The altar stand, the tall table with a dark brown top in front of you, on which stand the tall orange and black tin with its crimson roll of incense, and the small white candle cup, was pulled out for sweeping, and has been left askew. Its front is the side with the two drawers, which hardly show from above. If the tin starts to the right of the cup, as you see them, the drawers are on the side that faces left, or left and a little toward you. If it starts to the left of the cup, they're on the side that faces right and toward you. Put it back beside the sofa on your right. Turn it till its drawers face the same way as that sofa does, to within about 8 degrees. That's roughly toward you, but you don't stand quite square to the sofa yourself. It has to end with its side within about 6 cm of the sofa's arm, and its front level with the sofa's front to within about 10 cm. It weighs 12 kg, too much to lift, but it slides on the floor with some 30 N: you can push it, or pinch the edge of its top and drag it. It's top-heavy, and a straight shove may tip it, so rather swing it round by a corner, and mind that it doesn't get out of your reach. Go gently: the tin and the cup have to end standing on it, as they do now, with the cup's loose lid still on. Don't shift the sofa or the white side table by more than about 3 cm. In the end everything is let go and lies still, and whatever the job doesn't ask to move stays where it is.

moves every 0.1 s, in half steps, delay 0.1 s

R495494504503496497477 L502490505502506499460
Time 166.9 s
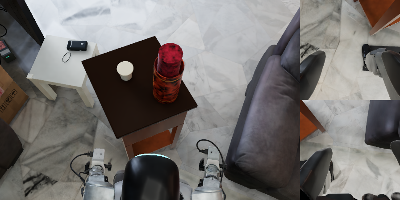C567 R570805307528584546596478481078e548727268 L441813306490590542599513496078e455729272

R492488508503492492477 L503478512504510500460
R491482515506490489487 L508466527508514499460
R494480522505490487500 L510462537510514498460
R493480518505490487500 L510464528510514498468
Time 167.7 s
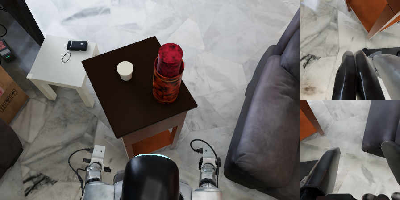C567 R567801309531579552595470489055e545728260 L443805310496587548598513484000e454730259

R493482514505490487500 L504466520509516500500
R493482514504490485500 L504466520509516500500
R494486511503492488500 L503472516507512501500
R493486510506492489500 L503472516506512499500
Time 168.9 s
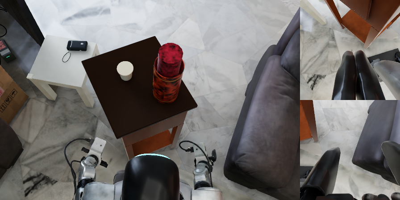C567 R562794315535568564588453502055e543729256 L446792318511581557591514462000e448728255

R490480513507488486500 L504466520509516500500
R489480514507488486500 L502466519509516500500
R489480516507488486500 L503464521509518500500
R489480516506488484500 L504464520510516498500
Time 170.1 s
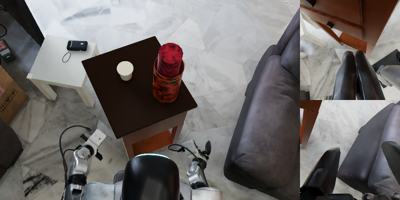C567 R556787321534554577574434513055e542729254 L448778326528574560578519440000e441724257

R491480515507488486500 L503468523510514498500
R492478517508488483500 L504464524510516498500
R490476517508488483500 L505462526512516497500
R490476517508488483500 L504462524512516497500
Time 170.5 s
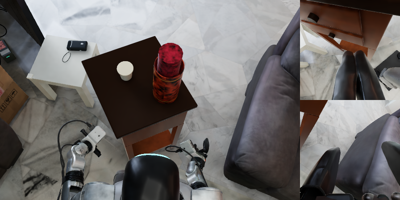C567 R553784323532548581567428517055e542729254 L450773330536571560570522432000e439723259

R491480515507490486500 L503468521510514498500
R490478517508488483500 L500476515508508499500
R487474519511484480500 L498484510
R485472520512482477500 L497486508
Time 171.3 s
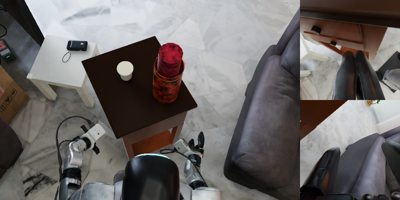C567 R548779328526537589550416520055e543729256 L451770332541568560565524428000e438722261

R488478516509486485500 L498492505
R489480514508486483500 L500494504
R488476516509486481500 L499496503
R483472521512484477500
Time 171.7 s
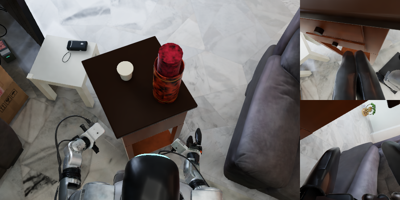C567 R546776330520531593540411521055e544729257 L450769333541568561566524429000e438722261

R489478516508488483500
R489480516509488485500
R488480516508486483500
R485476520510486483500
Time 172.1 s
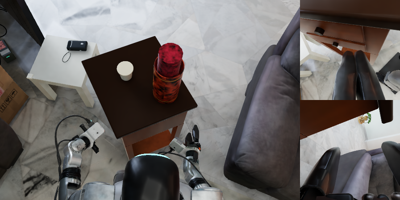C567 R543773333515525596530407520055e545729258 L450768333541567561566525429000e438722261

R487478515510486483500
R490480513509488485500
R490482513509490485500
R490482513508490488500
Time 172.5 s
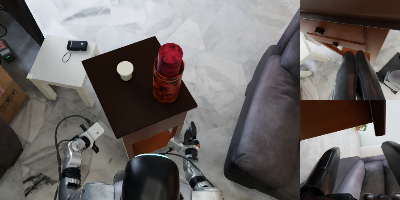C567 R541770335509521597520404519055e546728260 L450768333541567561566525429000e438722261

R492484512508492488500
R492484512508492488500
R494484511507492490500
R495488509505494491500
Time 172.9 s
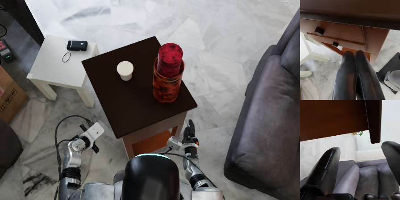C567 R539769337505518598513402517055e546728261 L450768333541567561566525429000e437722261

R495488509506494493500
R493486510508494492500
R495486509508494492500
R497486508505494491500
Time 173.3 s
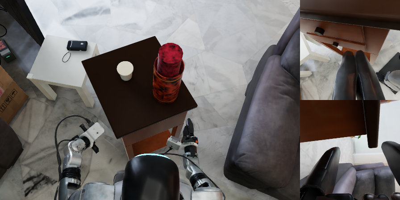C567 R538768338502516599509402516055e546728262 L450768333541567561566525429000e437722261

R495486509505494491500
R494486511506494493500
R494488511506494493500
R495488509505494491500
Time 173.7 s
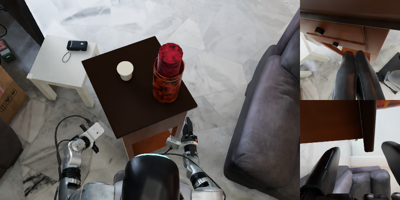C567 R537766339499514599504401514055e547728263 L450768333541567561566525429000e437722261

R497488508505494491500
R497486508506494493500
R497488508505496496500
R501490506
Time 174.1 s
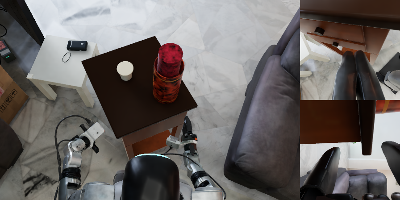C567 R536766340496513599500401513055e547727263 L450768333541567561566525429000e437722261

R501492506
R500492504
R502494504
R502494504
R502494504
R501494502
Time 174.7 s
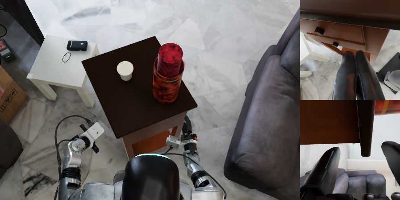C567 R536765340495512599499401512055e547727264 L450768333541567561566525429000e437722261

R503496501
R501496502
hold
hold
R500498515502500499488
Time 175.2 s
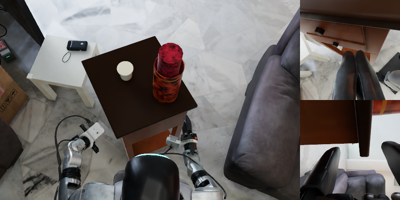C567 R536765341495512599499401512055e547727264 L450768333541567561566525429000e437722261

R498496529502500499488
R496500537500502500494
R496502535
R499504522
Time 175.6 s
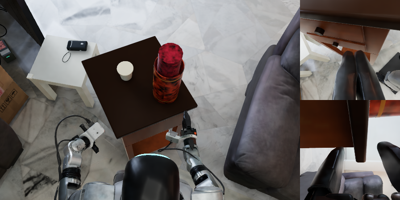C567 R535763346495510599497400509044e546727269 L450768333541567561566525429000e437722261

R499504518499502503500
R497504519
R498502521
R499504513
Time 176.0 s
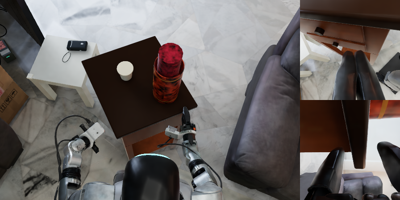C567 R535763350495509599497400509044e544725274 L450768333541567561566525429000e437722261

R500504509
R496504511
R496502511
R498504510
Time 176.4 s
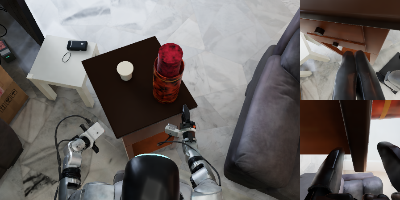C567 R535763352495509599497400509044e543724277 L450768333541567561566525429000e437722261

R500504509
R498504510
R498504505499500503460
R498504501499500503460
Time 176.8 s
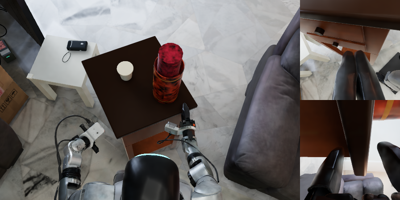C567 R535764354495509599497400509037e541723280 L450768333541567561566525429000e437722261

R498502501499500503472
R496498502502500504477
R496498502502500504477
R498500501499500503477
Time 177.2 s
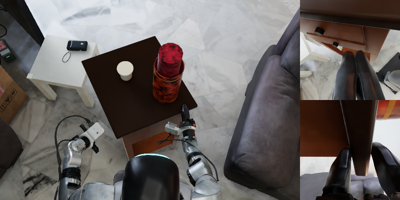C567 R535764354495510599497400509024e541722281 L450768333541567561566525429000e437722261

R497500499
R499498498
hold
hold
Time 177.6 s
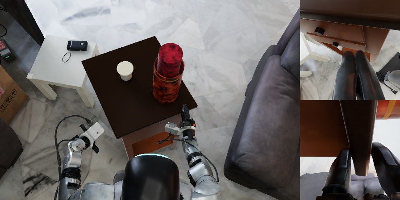C567 R535764354495510599498401510025e541723281 L450768333541567561566525429000e437722261

hold
hold
R500500500
R500500500503502501490
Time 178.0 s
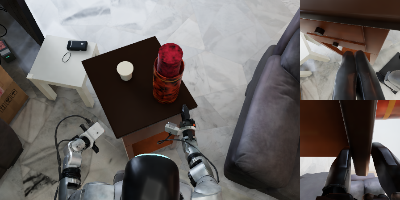C567 R535764354495511599498401510025e541723280 L450768333541567561566525429000e437722261

R505502498
R512502497502504499490
R515502495502504499490
R521502493501506497490
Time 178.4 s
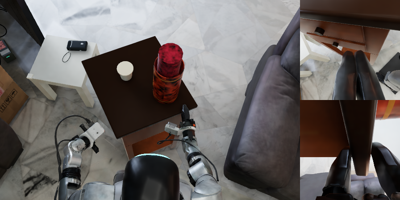C567 R535764354495509599499400509024e541722281 L450768333541567561566525429000e437722261

R526502491501508497490
R530502489503508497490
R531504491502502495490
R532504488500498496490
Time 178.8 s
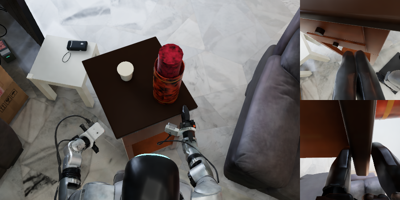C567 R535764353495509599500400509024e542723280 L450768333541567561566525429000e437722261

R530504484500492496490
R528502485501490493490
R528504483500494491490
R526504480500498491490
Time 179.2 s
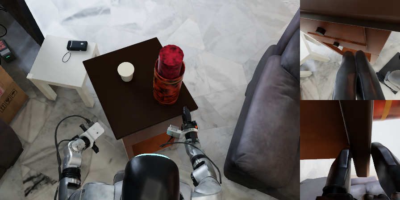C567 R536764352488508599501400509024e544723278 L450768333541567561566525429000e437722261

R527502477501500493490
R524502476501502493490
R523502479501502493490
R522502481501502493490
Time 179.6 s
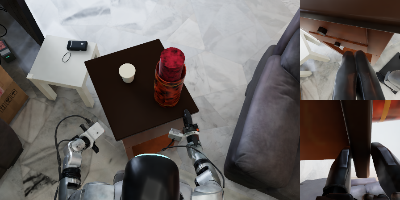C567 R536764348487508599501400508024e547724274 L450768333541567561566525429000e437722261

R521502484499502492490
R520502487499502492490
R516502493499502494490
R515502500501502493490
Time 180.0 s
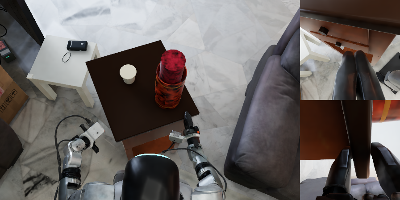C567 R537764346486509599501400509024e548725271 L450768333541567561566525429000e437722261

R512502503499500494490
R510502507
R507502510
R504502514
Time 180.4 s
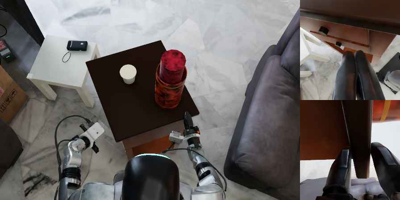C567 R537764346486508599501400508024e548725272 L450768333541567561566525429000e437722261

R501500517498500495490
R495500519
R494500516
R495500513
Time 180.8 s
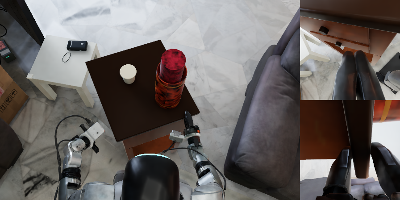C567 R537764347486508599499400508024e548725273 L450768333541567561566525429000e437722261

R494500511
R496500511
R494500511
R493500510
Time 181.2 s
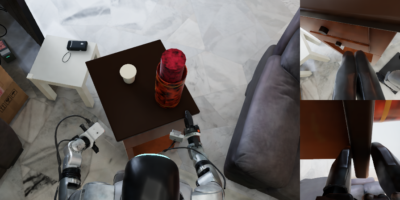C567 R537764347486508599499400508024e548725273 L450768333541567561566525429000e437722261

R495500509
R493498510
R493498510
R491500510
R493500510
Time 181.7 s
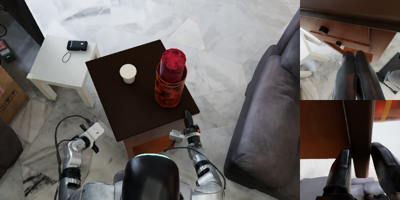C567 R537764347487508599498400508024e548725273 L450768333541567561566525429000e437722261

R495500509
R493500510
R493500510
R495500509 L510498493
R498500505 L520494485501504502500
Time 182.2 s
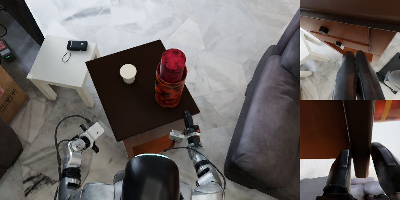C567 R537764347487508599498400508024e548725273 L450768333541567561566525429000e437722261

R499500503 L526492480501506502500
L524494481501506502500
L527494486
L531496486501504502500
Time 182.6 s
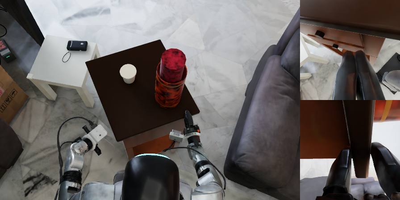C567 R537764347487508599498400508024e548725273 L454767330543567561564525427000e437722259

L536498486499506503500
L532498488
L524500494
L516504497
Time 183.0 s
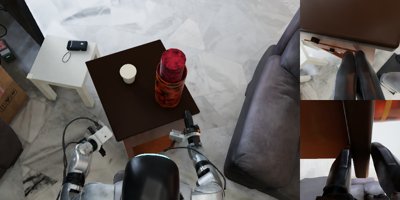C567 R537764347487508599498400508024e548725273 L459765329544567560562526426000e438722257

R506502499 L518500501502502499500
R512502497499502498490 L522492506505504498500
R520504496498506496490 L527484508508506494500
R527504492500508496490 L530482509508508494500
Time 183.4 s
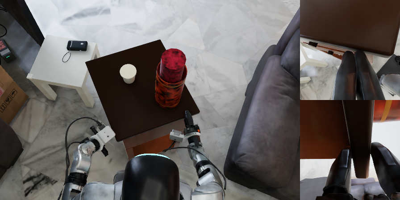C567 R537764347486509599499400509024e548725273 L461765329545566560561526426000e439723257

R534506492499508494490 L538476512511510491500
R538508487499510494490 L543470514512510488500
R542508486501510493490 L548468514512512488500
R546508486501512493490 L550466515515514489500
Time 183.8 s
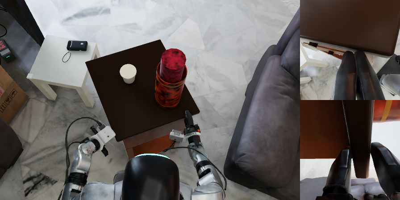C567 R537764347486510599499400509024e548725273 L461765329544567560561527426000e439723257

R552508484501514493490 L554466513515516489500
R555508482501516493490 L557464514517516490500
R559508480501516493490 L558464514517518490500
R561508480501518493490 L560464513517518490500
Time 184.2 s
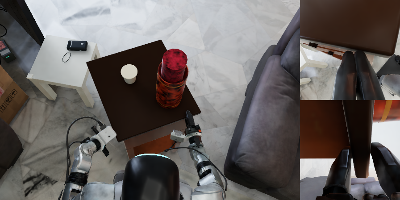C567 R539764347487509599498400509024e549725272 L463765329545566559560527424000e439723257

R563508479501518493490 L561466510518520492500
R565508478501520493490 L563466509518520492500
R565508478499520494490 L561466510518520492500
R563508479499520494490 L560466508516518493500
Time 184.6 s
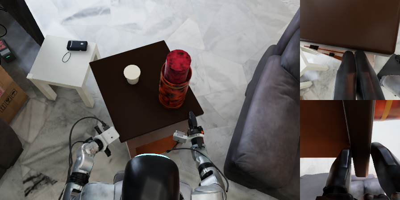C567 R542764346490509599498400509024e550725271 L466765329547566559556529422000e439723257

R559508480499518494490 L557468510516516491500
R555506482499516494490 L552468510516516491500
R542506486500514496490 L539474509512512493500
R532506488501510497490 L530478509510508493500
